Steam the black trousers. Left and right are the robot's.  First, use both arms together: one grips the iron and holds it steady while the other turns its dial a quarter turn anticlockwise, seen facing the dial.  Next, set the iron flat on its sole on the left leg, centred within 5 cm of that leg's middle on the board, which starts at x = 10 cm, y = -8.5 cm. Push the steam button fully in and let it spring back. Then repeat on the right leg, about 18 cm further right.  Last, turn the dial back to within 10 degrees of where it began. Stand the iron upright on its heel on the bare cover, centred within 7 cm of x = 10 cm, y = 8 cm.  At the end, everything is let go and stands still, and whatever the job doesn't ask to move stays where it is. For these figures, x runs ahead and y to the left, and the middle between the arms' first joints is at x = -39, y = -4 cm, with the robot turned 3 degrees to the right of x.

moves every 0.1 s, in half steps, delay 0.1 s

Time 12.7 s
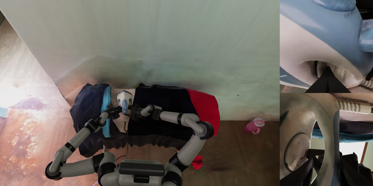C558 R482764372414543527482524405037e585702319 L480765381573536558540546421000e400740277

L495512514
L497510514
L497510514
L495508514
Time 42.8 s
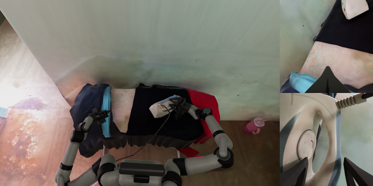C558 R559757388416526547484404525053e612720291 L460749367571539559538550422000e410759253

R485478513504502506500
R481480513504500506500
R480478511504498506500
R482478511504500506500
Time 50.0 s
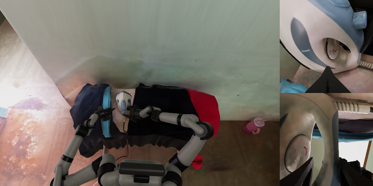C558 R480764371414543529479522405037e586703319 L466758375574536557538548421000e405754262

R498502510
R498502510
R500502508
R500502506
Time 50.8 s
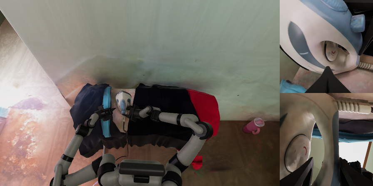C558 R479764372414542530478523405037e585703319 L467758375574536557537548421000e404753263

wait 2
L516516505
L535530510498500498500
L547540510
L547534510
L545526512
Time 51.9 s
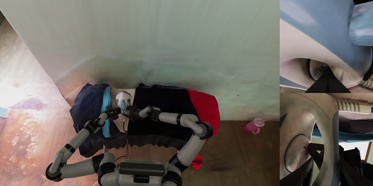C558 R479764372414542530478523405037e585703319 L478767381574536556538547420000e400742276

L491498518
R498502494 L489492515
R498502492 L486488511
R498502492 L486482509
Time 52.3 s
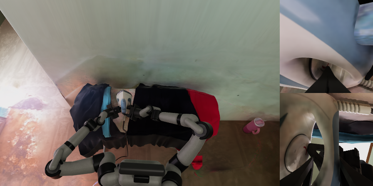C558 R480764373415542531477524406037e585704319 L479767382575537555536547419000e400739278

R498502492 L484478509
R498502492 L486474509
R498500494 L488470509
R498500496 L492468508
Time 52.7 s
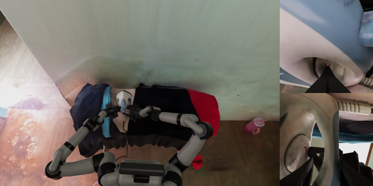C558 R480764374415542532477524406037e585704319 L478765382575538554536546419000e400740277

R498500496 L496468508504496498500
R498500494 L498468508
R498500494 L498466506
R498500494 L498472502
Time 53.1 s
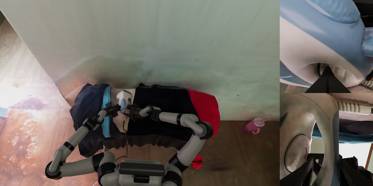C558 R480764374415542532476524406037e585704319 L478762382575538555537545419000e400740277

R498500494 L496478500e502498492
R498500494 L496488496e502500490
R498500494 L498504494
R498500496 L502508490
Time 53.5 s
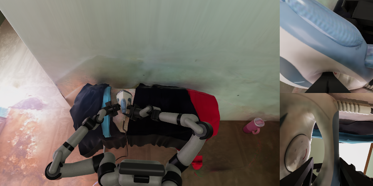C558 R480764374415542532477524406037e585703319 L478757382574536557537548421000e400740276

L503506486
L499508484
L499512482
L495518484
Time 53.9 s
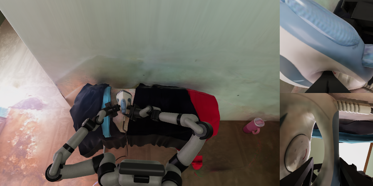C558 R479764373415542531477524406037e585703319 L477757381574535558539548421000e400742274

L491520486
L492520490
L492518492
L494516490
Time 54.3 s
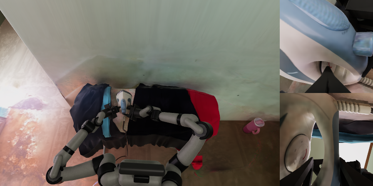C558 R479764373415542531477524406037e585703319 L476760379574536557538548421000e401744271

L492516490
L490514492
L492508496
L496506496
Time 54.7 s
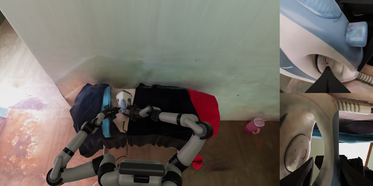C558 R479764373415542531477524406037e585703319 L475762379574536557538548421000e401746270

L498504496
L500504496
L500504496
L500504496
L500504496
hold
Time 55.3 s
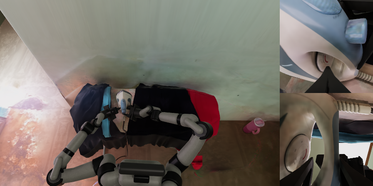C558 R479764373415542531477524406037e585703319 L474762378574536557538547421000e401746269

hold
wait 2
L508508506
L517516511
L521522517
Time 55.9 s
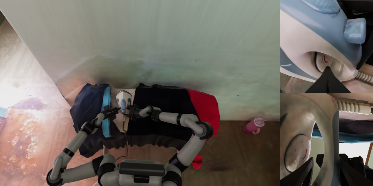C558 R479764373415542531477524406037e585703319 L475763378574535557539547421000e401746269

L521516519502502502500
L511506521
L501502522
L493496524
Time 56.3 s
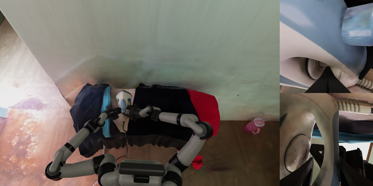C558 R479764373415542531477524406037e585703319 L479767381575536556537547420000e400740276

L495494520
L491486516
L487478517
L487472515
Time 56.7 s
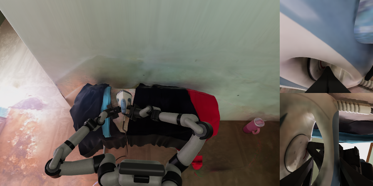C558 R480764373415542531477524406037e585703319 L479768382576537554536546419000e400738279

L487464515
L489458515504496498500
L493456514506496498500
L494464510506496500500
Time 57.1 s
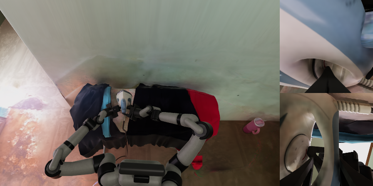C558 R480764374415541532477524406037e585703319 L478765382576538553535544418000e400738278

L494470506506494500500
L494476502506496500500
L494482500
L494490496
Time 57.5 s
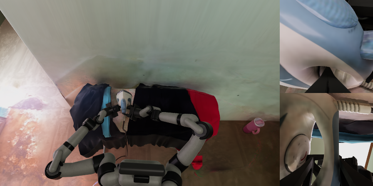C558 R480764373415542531477524406037e585703319 L478762382576536554536546419000e400740277

L494496494
L496502494
L496508492
L494510490
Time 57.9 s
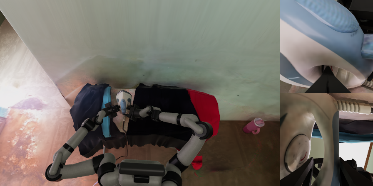C558 R479764373414542531477524406037e585703319 L477760381575535556537548420000e400742274

L492512490
L490512494
L492510494
L492508496
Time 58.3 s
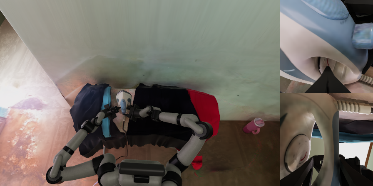C558 R479764373414542531477524406037e585703319 L475762380575535556537547420000e401744272

L494506498
hold
hold
hold
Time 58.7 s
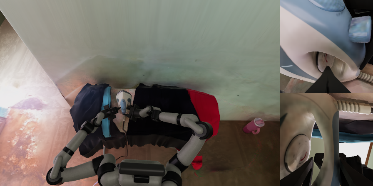C558 R479764373414542531477524406037e585703319 L475763379575536556537547420000e401746270

R502500502500502500518 L477488483
R502500502500502500518 L456478466
R502500502500502500517 L453482470
R524494497 L457484470496496498500
R542486490 L456470466
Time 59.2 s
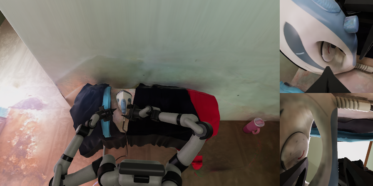C558 R479763372414541530478524405053e586703319 L467758374575536556537548420000e405752261

R542480494 L461468472
R546478496 L463474470
R552478492500504500500 L458468466e529534471
R546480496500506500500 L459468474e527534479
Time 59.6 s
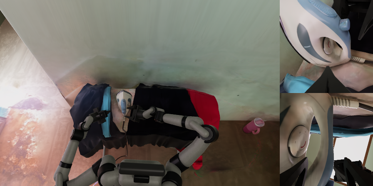C558 R486760369414541530478524405054e591702313 L460752367575537556536548420000e408757254

R546474498500514500500e536490458 L480482491
R548472494500518498500 L498490500
R548470496500518500500 L502496502
R530478507500514502500
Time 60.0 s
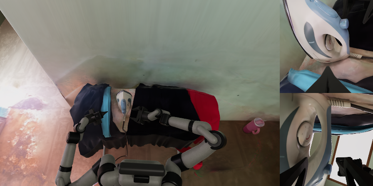C558 R493756365416542535473524407054e598701306 L455749365574536556538547420000e412761251

R526486505500514502500
R526488501498514500500e529528469
R528484501498514500500e530534467
R522484503498512504500 Le506512504
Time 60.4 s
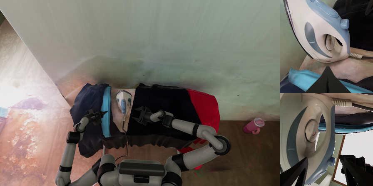C558 R498753365419542540468525409054e603702300 L455749365574536557538547420000e412761252

R520494503498512502500 Le506512504
R518498499498510500500
R518494501498510500500e517528479
R518490503498510502500e517532479
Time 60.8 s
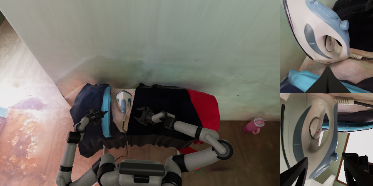C558 R500752364420542544463525410054e606705297 L456749365575536556538547420000e412762252

R518492503498510504500
R516502507496510502500
R508502506496506502500
R506504504
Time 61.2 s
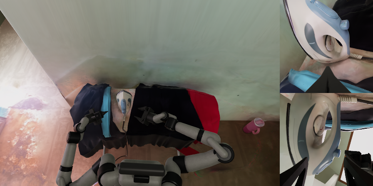C558 R502749364422541547460525412054e608709294 L456749365574536556538547420000e412762252

R506502504
R506502504
R506502504
R506502504
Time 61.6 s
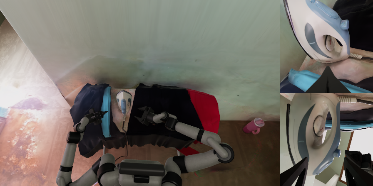C558 R502750364422541547460524412054e608709294 L456749365574536556538547420000e412762252

R504500502
hold
hold
hold
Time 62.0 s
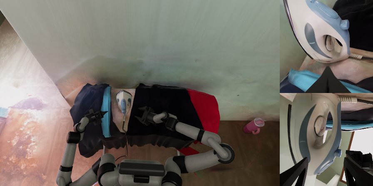C558 R503749364422541548459524412054e608709293 L456749365574536556538547420000e412762252

hold
hold
hold
hold
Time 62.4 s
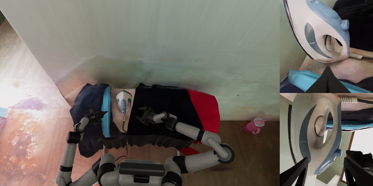C558 R503749364422541548459524412054e608709293 L456749365574536556538547420000e412762252

hold
hold
hold
hold
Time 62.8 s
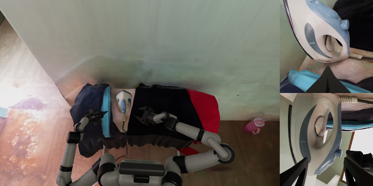C558 R503749364422541548459524412054e608709293 L456749365574536556538547420000e412762252

hold
hold
hold
hold
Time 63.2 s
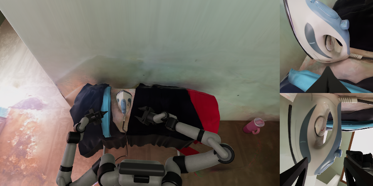C558 R503750364422541548459524412054e608709293 L456749365574536556538547420000e412762252

done
